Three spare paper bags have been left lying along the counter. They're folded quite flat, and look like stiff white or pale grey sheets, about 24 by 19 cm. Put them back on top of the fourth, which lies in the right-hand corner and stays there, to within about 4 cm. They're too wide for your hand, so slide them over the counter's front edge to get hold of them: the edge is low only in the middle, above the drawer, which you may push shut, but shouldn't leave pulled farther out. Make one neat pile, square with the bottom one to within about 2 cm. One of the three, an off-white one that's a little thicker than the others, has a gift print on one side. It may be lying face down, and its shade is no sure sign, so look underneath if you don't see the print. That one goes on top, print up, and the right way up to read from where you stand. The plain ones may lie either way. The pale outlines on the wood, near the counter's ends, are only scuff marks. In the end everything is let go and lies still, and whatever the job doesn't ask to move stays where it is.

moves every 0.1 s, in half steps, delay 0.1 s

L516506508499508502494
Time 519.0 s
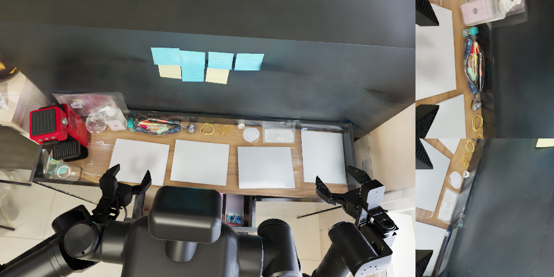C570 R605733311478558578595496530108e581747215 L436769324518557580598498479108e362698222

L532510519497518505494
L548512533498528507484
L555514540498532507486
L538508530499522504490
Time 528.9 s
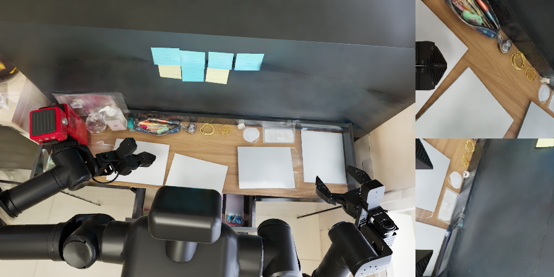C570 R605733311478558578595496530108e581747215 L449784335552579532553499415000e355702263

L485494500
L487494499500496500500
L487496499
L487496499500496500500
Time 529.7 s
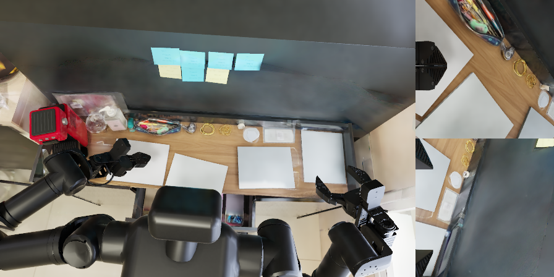C570 R605733311478558578595496530108e581747215 L444783334550579534557499418000e355706255

hold
R499502502e500500500
R493504506500496500500e504498499
R486508512498492500500e507494496
R482516519496492501500e513490495
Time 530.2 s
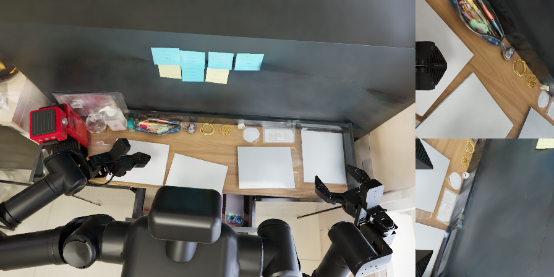C570 R604733312476558578595496531108e581747215 L444783334550579534557499418000e355706255

R473520525496488501500e515488494
R466524527495484503500e517486494
R458530529495484505500e521482493
R450534531493482506500e520480491
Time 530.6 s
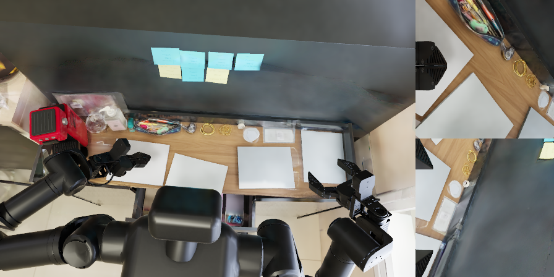C570 R598737317469559574592499540108e584745214 L444783334550579534557499418000e355706255

R441538529492480508500e525478492
R433540529492480510500e525476492
R425544523493482512500e524474490
R418548518491482515500e524472490
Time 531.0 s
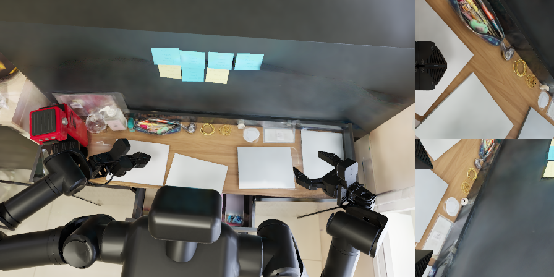C570 R585744324456559567586506551108e589740212 L444783334550579534557499418000e355706255

R414550511488484517500e527470493
R410550504486486520500e530470495
R410548496483490523500e528468495
R410550487479492524500e528468497
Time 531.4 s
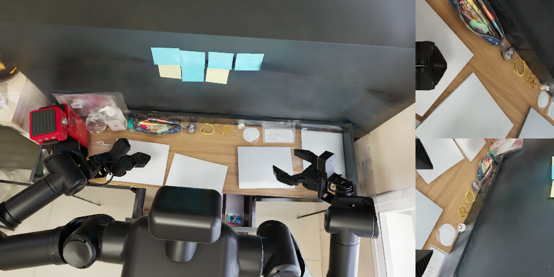C570 R567753327441557558578521559108e594735211 L444783334550579534557499418000e355706255

R413550483479494524500e527468500
R416550476475498525500e524468498
R422550468471502526500e525468500
R429548464469506524500e523468500
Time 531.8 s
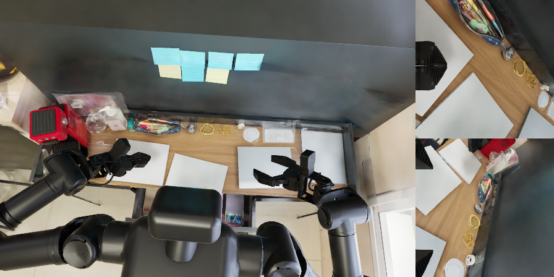C570 R549762323430553548571544555108e599728211 L444783334550579534557499418000e355706255

R438550458464508521500e521470503
R445550452462508520500e522472507
R452550450461510518500e520472505
R458550447460510514500e518474506
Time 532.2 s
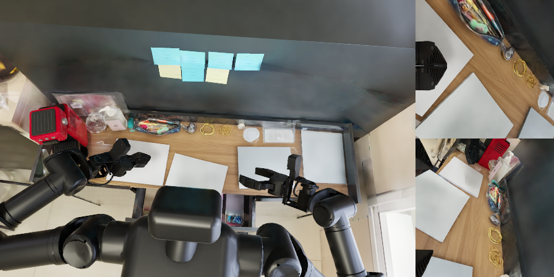C570 R535772314424552539565568534108e604722212 L444783334550579534557499418000e355706255

R464550445460510512500e518476508
R472546445461510510500e516478508
R478544444461508508500e515480509
R482540445464508505500e513482509
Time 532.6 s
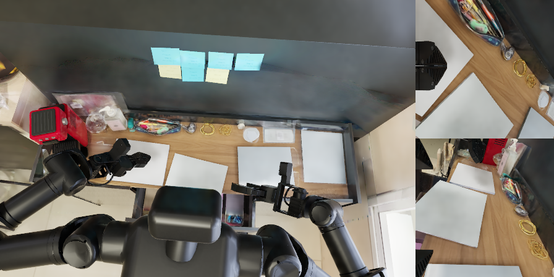C570 R530780305423556531561578512108e607718213 L444783334550579534557499418000e355706255

R485536450468506504500e510484508
R488530453472504503500e508488506
R493524465478504501500e508490506
R496516474484504500500e505492503
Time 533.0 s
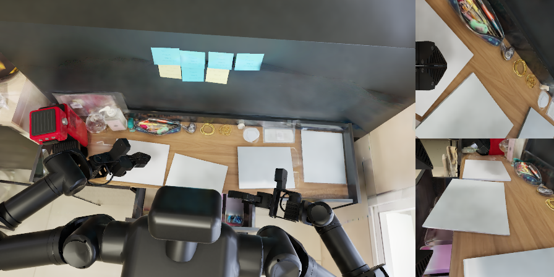C570 R527786296422559522559580492108e609715214 L444783334550579534557499418000e355706255

R498510482490502500500e502496501
R500506492e502498501
R501504498
hold
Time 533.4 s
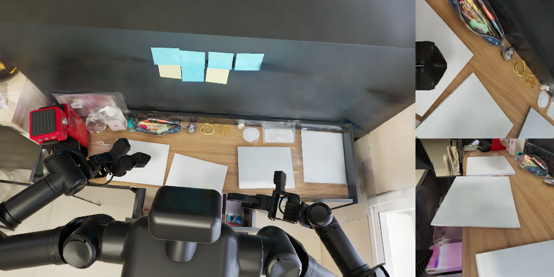C570 R526787293422560519559580486108e610714214 L444783334550579534557499418000e355706255

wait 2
R500508500500500498486
R500516498500500498486
R500524500500500500465
R500526500500500500471
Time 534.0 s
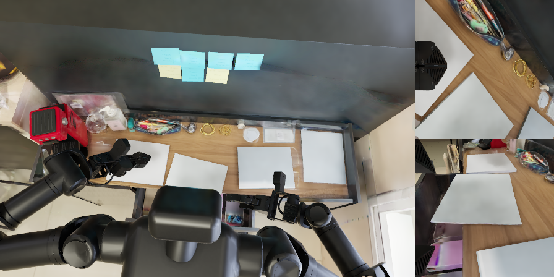C570 R526790292423561519559580486096e610715215 L444783334550579534557499418000e355706255

R500520500500500500480
R500520502500500500469
R500526502500500500475
R500518502500500500481
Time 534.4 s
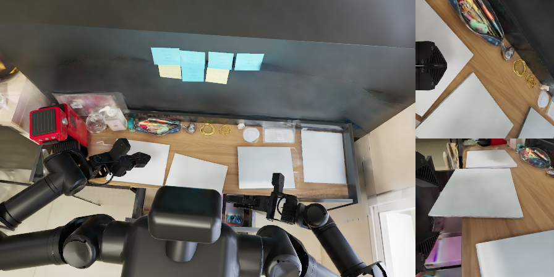C570 R526795292423561519559580486055e609717216 L444783334550579534557499418000e355706255

R493516504500500500482
R487522505500500500487
R484524504500500500491
R483520506
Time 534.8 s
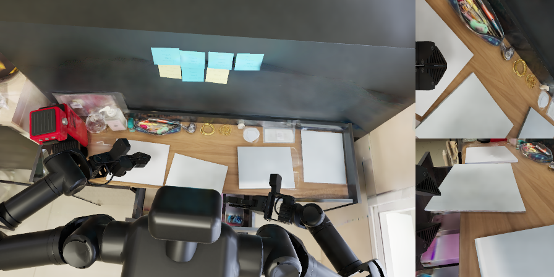C570 R524799293423561519559579486039e609719218 L444783334550579534557499418000e355706255

R479518507
R477518508
R479518507
R477514508
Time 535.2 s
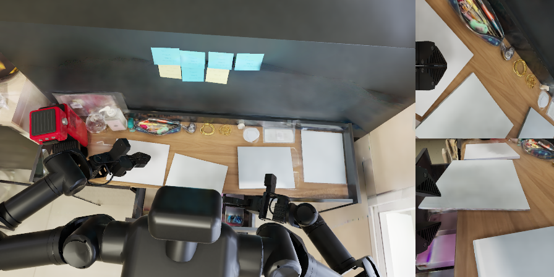C570 R521803294423561519559579486038e608723219 L444783334550579534557499418000e355706255

R475512508
R473508509
R474506511
R472504511
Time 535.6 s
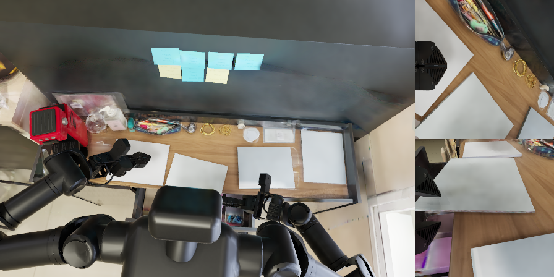C570 R515805295423561519559579486038e605728220 L444783334550579534557499418000e355706255

R476502510
R479502507500500500489
R479500507500500500489
R487496505500500500473
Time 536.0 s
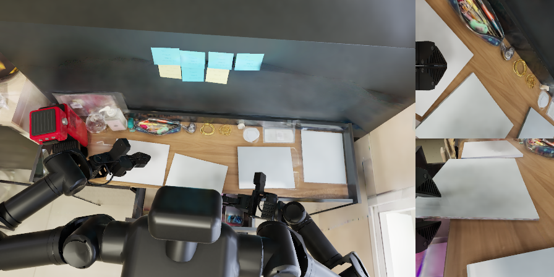C570 R512806296423561519559579486034e603731221 L444783334550579534557499418000e355706255

R493492506502500501478
R497490505502500501483
R502494501500500498484
R502490501500500502477
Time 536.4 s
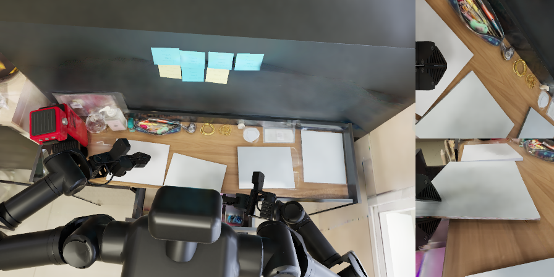C570 R510805296422560519559580486023e603731221 L444783334550579534557499418000e355706255

R502486501504500507478
R502474500507500521478
R504464499508500531480
R508466498506500532484
